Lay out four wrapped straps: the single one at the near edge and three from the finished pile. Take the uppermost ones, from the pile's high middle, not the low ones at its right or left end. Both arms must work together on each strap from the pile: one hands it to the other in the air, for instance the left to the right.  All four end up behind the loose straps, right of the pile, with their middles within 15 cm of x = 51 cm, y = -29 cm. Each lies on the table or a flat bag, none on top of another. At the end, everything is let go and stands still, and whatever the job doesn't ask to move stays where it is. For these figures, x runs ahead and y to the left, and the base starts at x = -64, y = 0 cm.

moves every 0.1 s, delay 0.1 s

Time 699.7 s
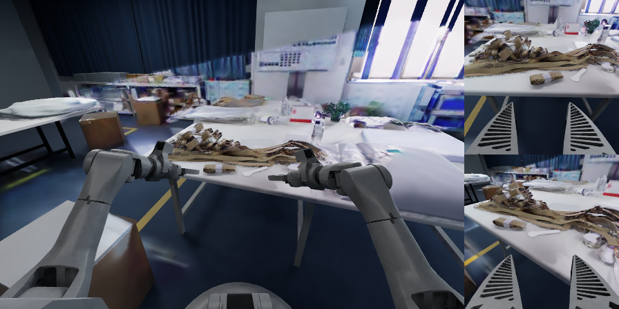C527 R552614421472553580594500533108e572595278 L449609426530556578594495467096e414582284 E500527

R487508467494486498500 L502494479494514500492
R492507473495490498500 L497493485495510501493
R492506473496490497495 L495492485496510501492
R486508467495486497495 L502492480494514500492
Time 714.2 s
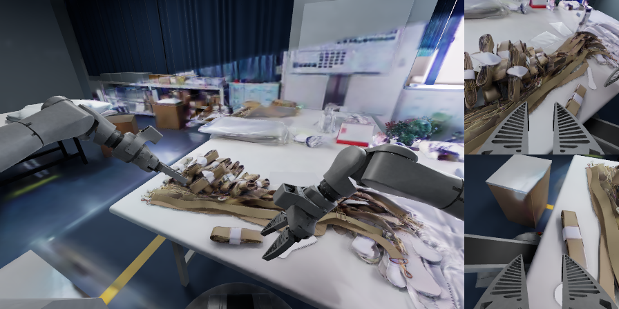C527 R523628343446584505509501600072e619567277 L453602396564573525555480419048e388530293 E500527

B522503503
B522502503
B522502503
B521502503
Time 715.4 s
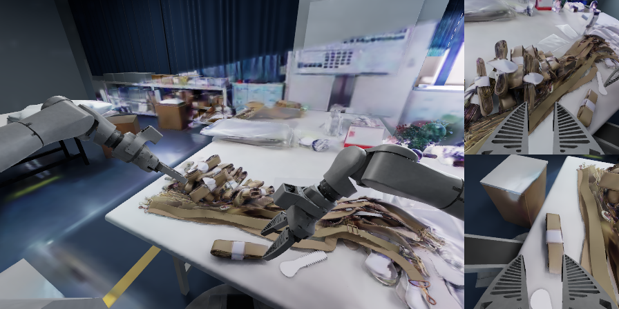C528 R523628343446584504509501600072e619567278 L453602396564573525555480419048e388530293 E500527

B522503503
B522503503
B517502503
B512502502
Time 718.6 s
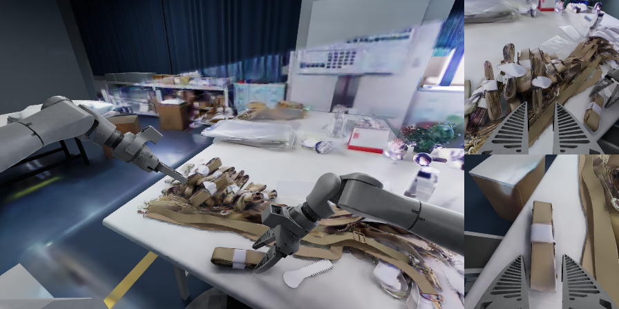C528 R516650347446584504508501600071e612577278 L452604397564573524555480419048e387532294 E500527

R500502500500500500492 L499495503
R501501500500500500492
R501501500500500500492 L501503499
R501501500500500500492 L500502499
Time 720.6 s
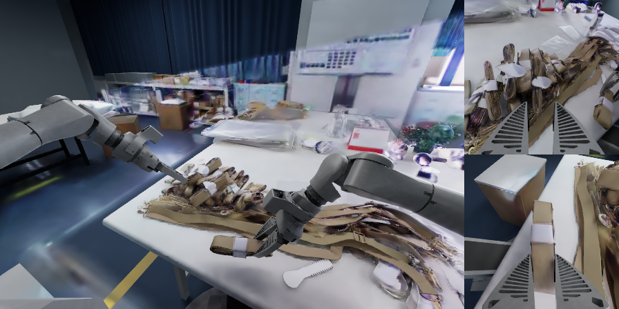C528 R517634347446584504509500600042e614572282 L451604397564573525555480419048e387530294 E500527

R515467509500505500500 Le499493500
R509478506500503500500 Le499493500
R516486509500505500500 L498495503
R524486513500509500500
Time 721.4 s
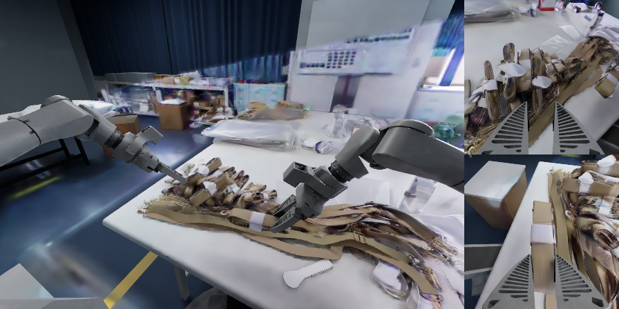C528 R531619356447584514526500596042e620564281 L451604397563573525555480419048e387529294 E500527

R532501517499511500500
R521502510499508500500
R522503509499508500500
R527501513499510501500 Le499494500
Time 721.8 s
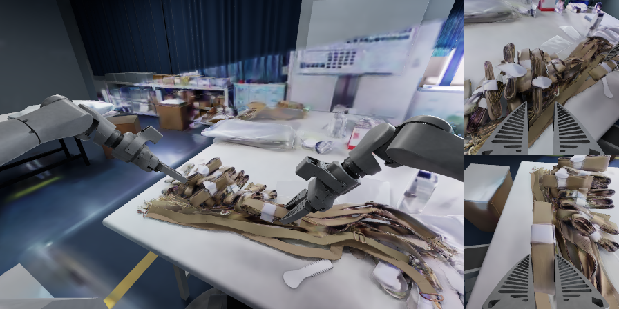C528 R541617363449584522538499592042e622562278 L451604397563573525555480419048e387529294 E500527

R533502516499511501500 Le499494500
R522504509499507500500 L498496503
R521503509499508500500
R526500514499510501500 L500503498
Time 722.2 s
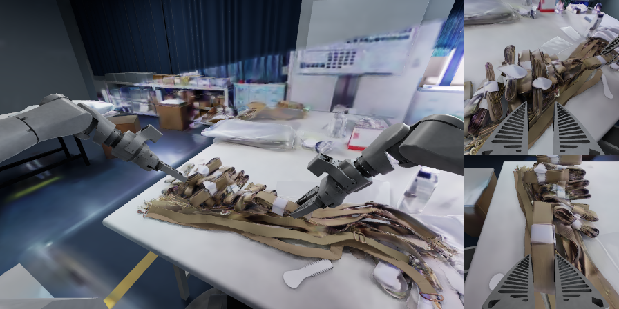C528 R551617369452583528549499587042e623561275 L451603398564573525555481419048e386527294 E500527

R533502516499511501500 L500503498
R522502510499508500500e498505498
R521502510499508500500e497506500
R525501514499510501500
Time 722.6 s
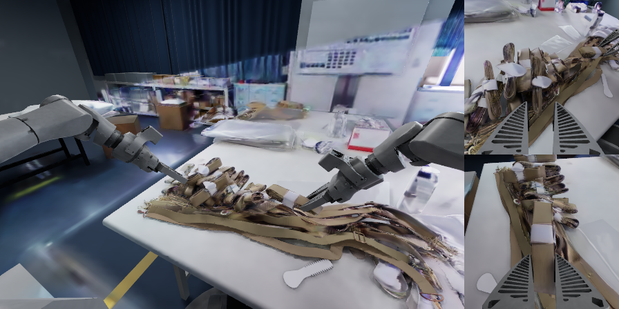C528 R561617375456583534560499580042e624562274 L451604397563573525555480419048e386528294 E500527

R532501518500511501500
R521501511500507501500
R520502510499508501500
R526500515499510501500
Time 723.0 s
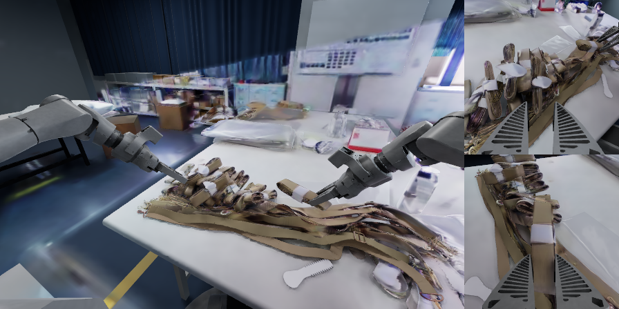C528 R572617381460583540570499572042e623563274 L451604397563573525555480419048e386527294 E500527

R530499518500511501500
R520496514501508500500
R520497514500508500500 L501502501
R527496518500510501500 L503505502
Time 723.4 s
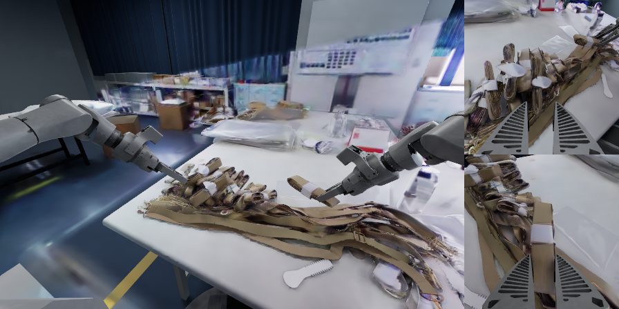C528 R582617387465583544578500562042e622564275 L451604397563573525555480419048e387527294 E500527

R532496521501511501500 L504506502
R521497514501507500500e501495504 L502506501e501497502
R521496514501508500500e501494506 L502507501e501497502
R527496518500510501500 L501502505
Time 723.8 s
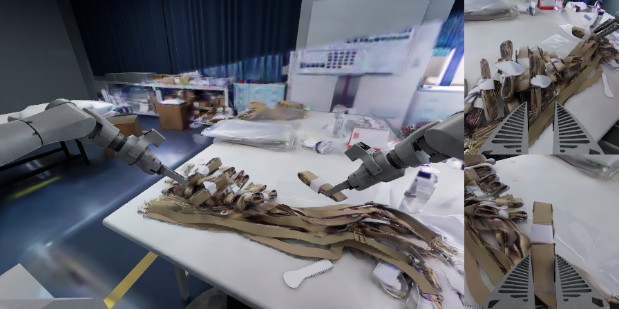C528 R592617393471582549586500551042e621564278 L453607397564573524554480419048e387528295 E500527

R531496520500511501500 L502504504
R520496514501507501500 L502505501
R520496514501507500500 L502507501
R527497517501510500500 L503509501
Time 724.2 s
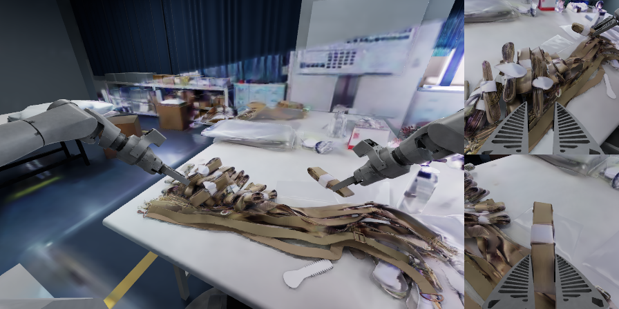C528 R602617399477582552591500541042e620563281 L453607399564573525555481418048e388528296 E500527

R531496520501512500500e497493514 L504510501
R519497514500507501500e501491509 L503508501
R522493516501507501500 L503508501499499500500
R528493520502510501500 L503510502
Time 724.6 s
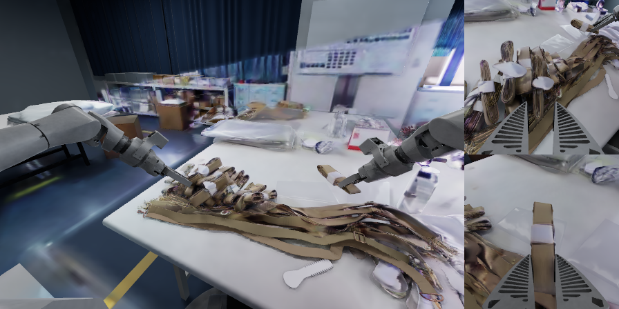C528 R612617405484582555596500528042e619562285 L455609400564573525555481419048e388529297 E500527

R531496521501511500500 L504511501
R518498514500507500500 L503509500
R518500515501507501500 L503508501
R525507517501509501500e495494513 L503510502
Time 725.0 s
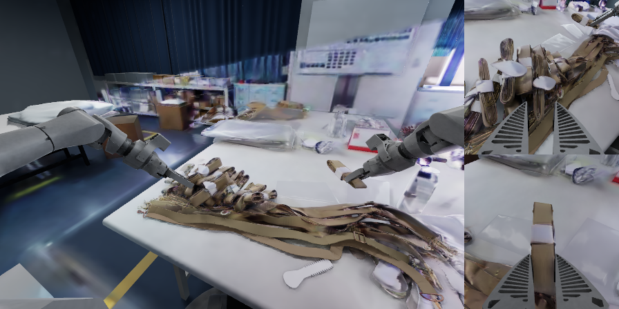C528 R622616411490582557598500517042e616562290 L456612400563573525555480419048e389530298 E500527

R528509520501510500500e493493516 L504511502
R518499517501507500500 L502509501
R513506515501505501500 L501509501499499500500
R516518515501506501500 L501510501
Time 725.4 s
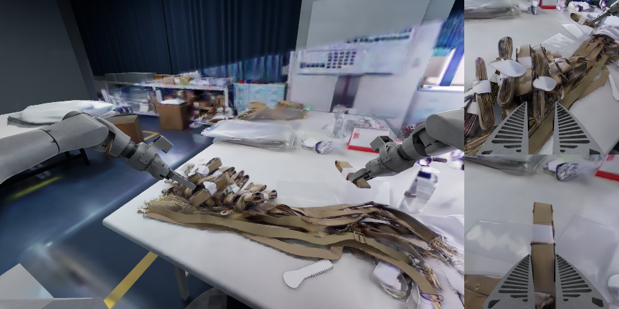C528 R632621418498582558600500504042e613561295 L458614402564573525555480419048e390531299 E500527

R518525516501507500500 L503511501
R510515512501504500500 L503508500
R504518509501502501500 L502507500
R506525509501502500500 L502508501
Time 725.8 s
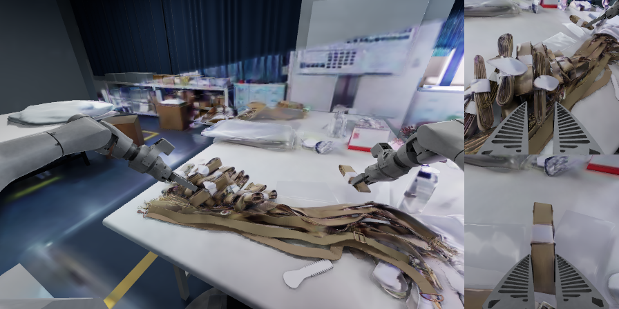C528 R639630422502581558600500497042e608562299 L459617402564573525556480420048e391532300 E500527

R505528508500502500500 L503509501
R502520508 L502508501
R501515508501501501500 L501507501
R501512507 L500507501
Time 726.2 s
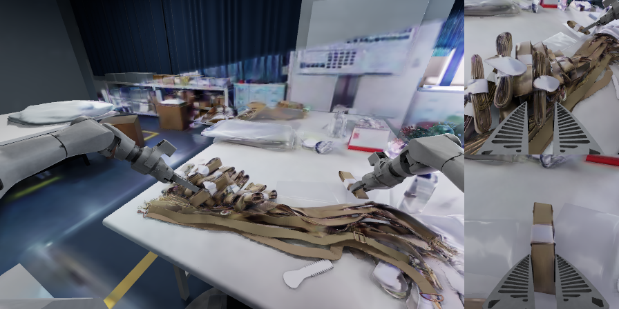C528 R641640424503582558600500494042e605564302 L460618403564573525556479420048e392533301 E500527

R501511505 L500507500
R500507505501501500500 L499507500
R500505505 L499506500
R500505504 L499505500
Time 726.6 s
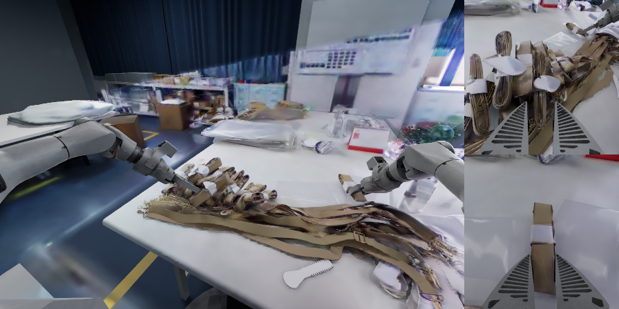C528 R642645425504581558600500493042e602564304 L461620403564573525556479420048e392534301 E500527

R500504504 L499505500
R500503505 L499506500
R500503504 L499506500
R500502504 L499505500
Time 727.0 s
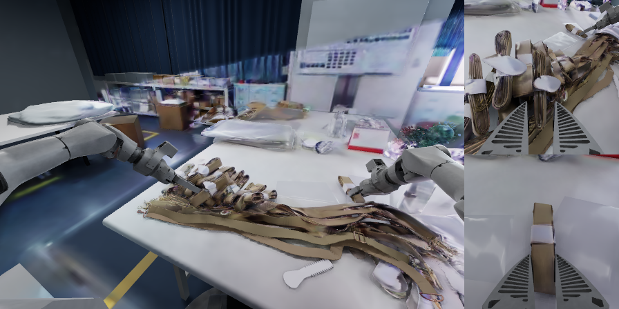C528 R643648425504581558600500493042e600564305 L461620403564573525556479420048e392534302 E500527

R499500504 L498504500
R498498503 L498504499
R498497502 L498504499
R499498502 L498504499
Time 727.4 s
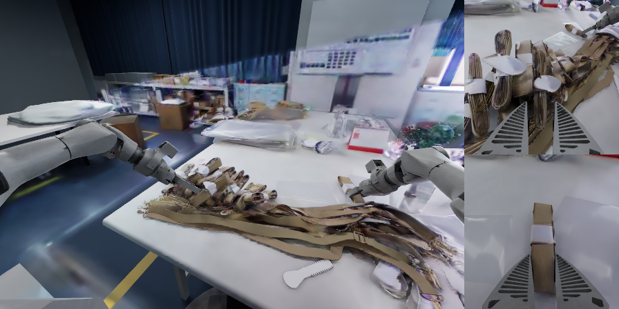C528 R642649426504581559600500493042e599564306 L461621403564573525556479420048e393534302 E500527

L499502500
hold
R499498502
R499498502
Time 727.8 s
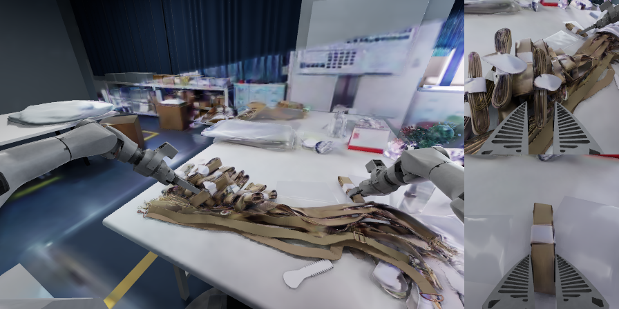C528 R643649426504581558600500493042e600564306 L461621403564573525556479420048e393534302 E500527

hold
hold
hold
hold
R500500500500501500517 L503509501499500499500
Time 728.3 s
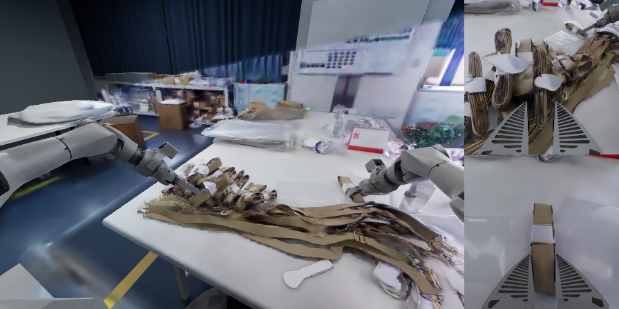C528 R642649426504581559600500493042e599564306 L461621403564573525556479420048e393535302 E500527

R500500500500501500517 L506518501
R499501499500500500511 L510521501498500499500
R499502498 L511520503
R499488494 L511515503
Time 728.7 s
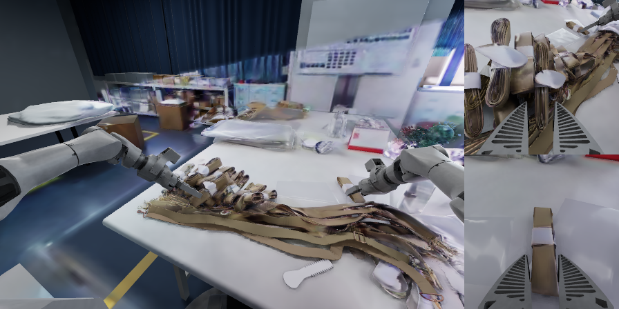C528 R642648427504581559600500493057e600564306 L463628404564573524556477420048e395537304 E500527

R499472491 L509510502
R498468487499498499500 L505505501500500499495
R496470485499495499500 L502502501500500500495
R495469485499494499500 L500500500500500500492
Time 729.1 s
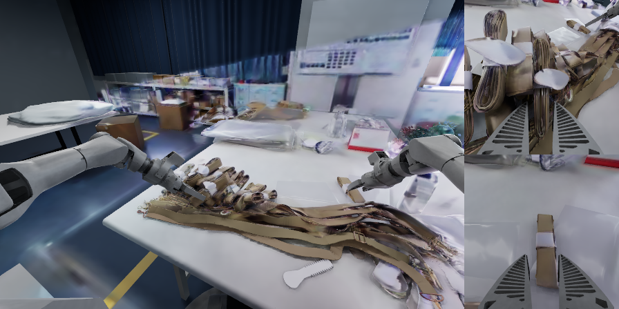C528 R641639425503581559600501494057e605564301 L465631405564573524556477420046e397539306 E500527

R492470484499491499500 L500499500500500500492
R488470484500489500500 L500499501500500500492
R488472482500488499500 L500499501500500500492
R495484487499493499500 L500499500500500500492
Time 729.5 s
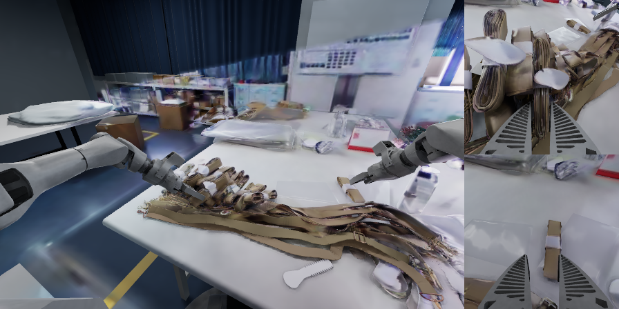C528 R635624419494580559600501508057e614560294 L465632405564573524556477420032e397539306 E500527

R491486487499492499500 L500499500500500500492
R481481486500488499500 L500499500500500500492
R481477486500487499500 L500499501500500500492
R477484485499487499500 L500500501500500500492
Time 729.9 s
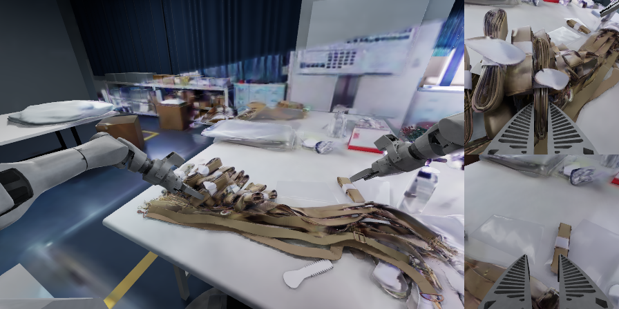C528 R630617414487581558598501520057e619557290 L465631405564573524556477420022e397539306 E500527

R475482487500487498500 L500500500500500500492
R472482488501487498500 L500500500500500500492
R484489493501492499500 L500500501500500500492
R482495491500493499500 L500495500500500500506
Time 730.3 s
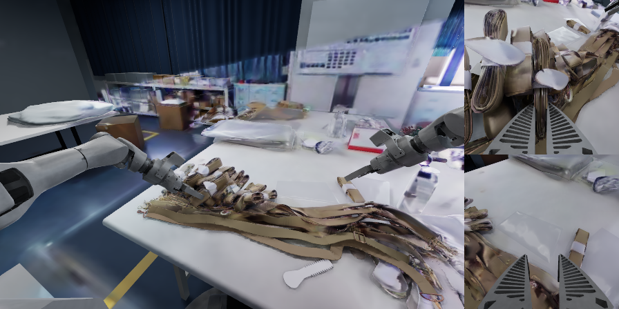C528 R618610407477581554592501539057e623553285 L466631405565573524556476420018e397539306 E500527

R472496488499490499500 L500490500
R466495486499488499500 L500487500
R479496492500492499500 L501490501
R479495493501492499500 L501485500
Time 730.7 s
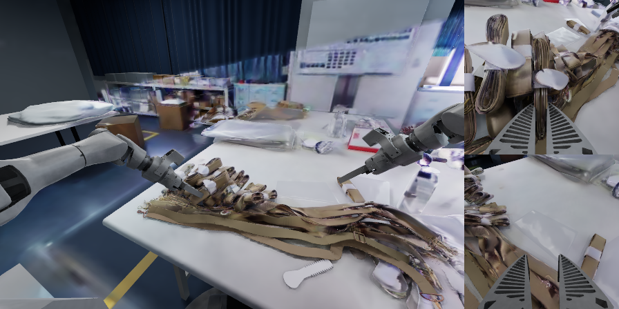C528 R608608403470582549586501550057e624551283 L465629405564573524556477420018e397538306 E500527

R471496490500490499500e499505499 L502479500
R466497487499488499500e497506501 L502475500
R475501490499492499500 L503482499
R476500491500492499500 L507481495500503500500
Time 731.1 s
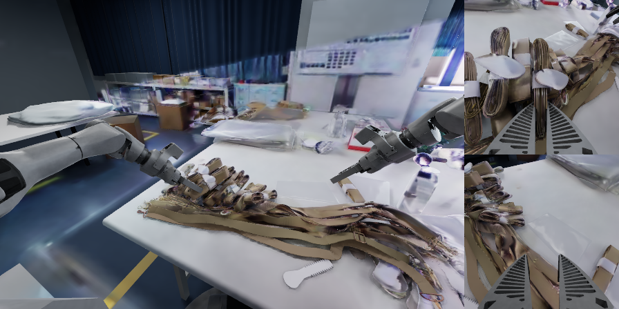C528 R597606399464582545579501561057e624552283 L465622405564573524556477420018e396535305 E500527

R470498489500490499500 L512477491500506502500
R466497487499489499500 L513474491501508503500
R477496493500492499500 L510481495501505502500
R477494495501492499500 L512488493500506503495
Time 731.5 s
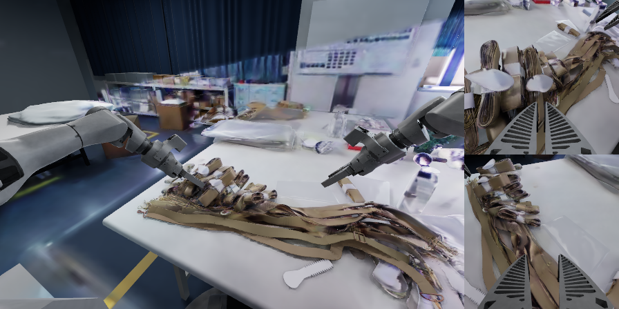C528 R586605394459583539571501571057e624552283 L469614402564575520551479417013e396531306 E500527

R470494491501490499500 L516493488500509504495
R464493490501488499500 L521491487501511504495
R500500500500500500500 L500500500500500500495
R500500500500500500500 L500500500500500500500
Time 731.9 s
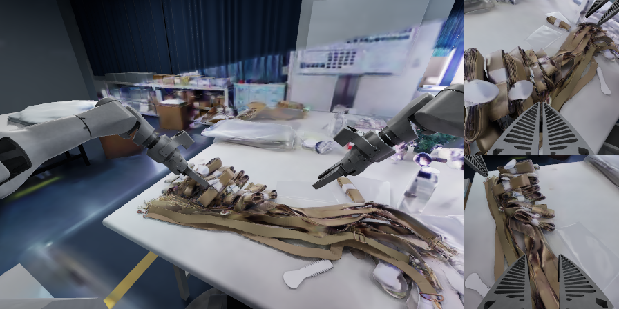C528 R576604391456583534562501578057e624552285 L473611399561578514543481412001e398528308 E500527

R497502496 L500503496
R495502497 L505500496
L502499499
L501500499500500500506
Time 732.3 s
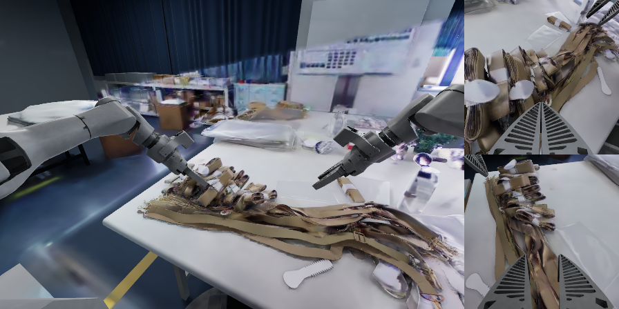C528 R576605390455583533562502578057e624552285 L473612399561578513543481412000e398528308 E500527

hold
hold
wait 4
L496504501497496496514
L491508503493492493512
